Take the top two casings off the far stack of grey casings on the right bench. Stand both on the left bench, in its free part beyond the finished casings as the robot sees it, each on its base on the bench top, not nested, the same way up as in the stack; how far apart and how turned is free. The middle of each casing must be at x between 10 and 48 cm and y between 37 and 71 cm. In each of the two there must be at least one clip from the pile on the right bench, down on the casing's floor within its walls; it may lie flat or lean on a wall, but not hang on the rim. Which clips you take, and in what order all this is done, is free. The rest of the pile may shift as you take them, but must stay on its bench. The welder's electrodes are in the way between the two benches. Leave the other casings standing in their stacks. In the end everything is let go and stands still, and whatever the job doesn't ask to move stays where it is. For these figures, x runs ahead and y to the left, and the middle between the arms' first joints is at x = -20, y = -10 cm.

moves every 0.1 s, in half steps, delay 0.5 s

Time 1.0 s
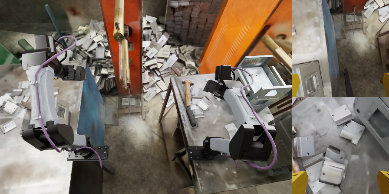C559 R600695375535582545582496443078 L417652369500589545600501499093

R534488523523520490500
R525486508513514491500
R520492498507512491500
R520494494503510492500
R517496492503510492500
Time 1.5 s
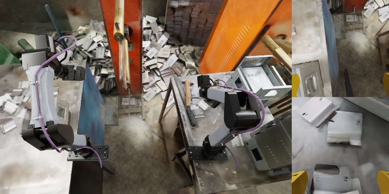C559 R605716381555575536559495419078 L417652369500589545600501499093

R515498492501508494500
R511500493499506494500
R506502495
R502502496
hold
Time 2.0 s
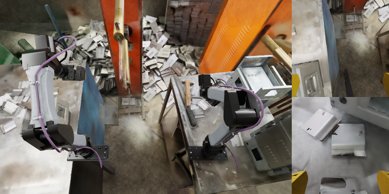C559 R607715384559571539555501416078 L417652369500589545600501499093

hold
hold
R509514505
R521526510
R534538519
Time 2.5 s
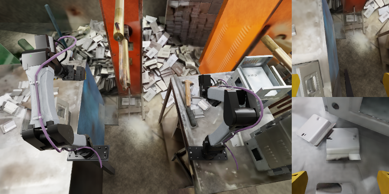C559 R609714384562569538552500415078 L417652369500589545600501499093

R539542526
R529536533502492502500
R519530534502490504500
R509522531503488506500
R503516528503488506500
R496512522503488506500
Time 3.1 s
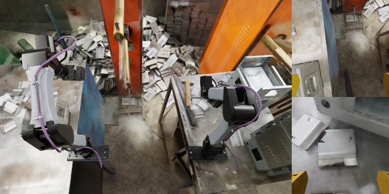C559 R614720384565569534548498412078 L417652369500589545600501499093

R489516515501488506500
R489518509499490506500
R488518503498490504500
R488518503496490504500
R488514503496490504500
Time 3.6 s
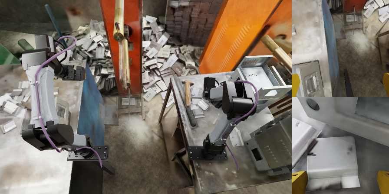C559 R619724386565568535548499412078 L417652369500589545600501499093

R488510505497490506500
R488510505497490506500
R488512505497490506500
R488512505497490506500
R488510505497492506470
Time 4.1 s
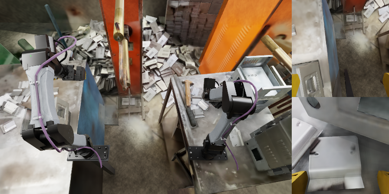C559 R619725387565567536548500413078 L417652369500589545600501499093

R490510503497492506470
R492510501496494504485
R492510499496496504489
R494510499496496504489
R494510499496498504489
R481490492496498504490
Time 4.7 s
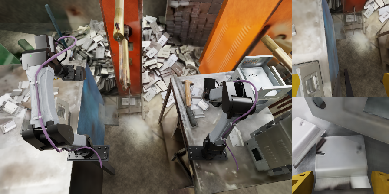C559 R618725387564567537551500414060 L417652369500589545600501499093

R468472485
R456450478
R447432473
R433408470502508500490
R427390471504516500490
R407376471504524500490
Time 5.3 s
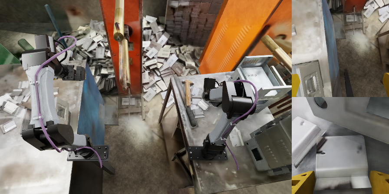C559 R617725387563568538552500414060 L417652369500589545600501499093

R396364468504532500490
R413348452502536498490
R440334437500538496490
R510334433501534488490
R560338434502526484490
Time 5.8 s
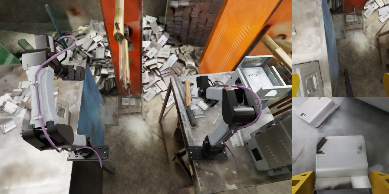C559 R599716383554576536557499418060 L417652369500589545600501499093

R591362441504518482490
R596376457506512481490
R601374468508504479490
R608366474508496477490
R622344472512492475490
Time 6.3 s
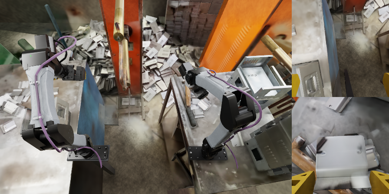C559 R582693379552581528547501412060 L417652369500589545600501499093

R627328466514488475490
R619328462511486473490
R607336460509484473490
R581364462506484475490
R561386466506484477490
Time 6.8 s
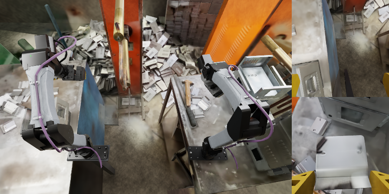C559 R599678374555579526542500409060 L417652369500589545600501499093

R534416473504488482490
R518434480507494485490
R508442483509498487490
R508446483511502487490
R510446483513504487490
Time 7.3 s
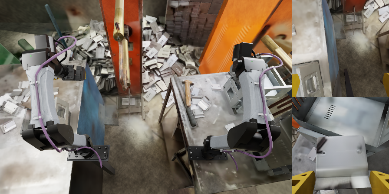C559 R621654369560573533548500412060 L417652369500589545600501499093

R512446483513506487490
R512450483513506489490
R512462483509508489490
R511482487503506492490
R509496493499506494490
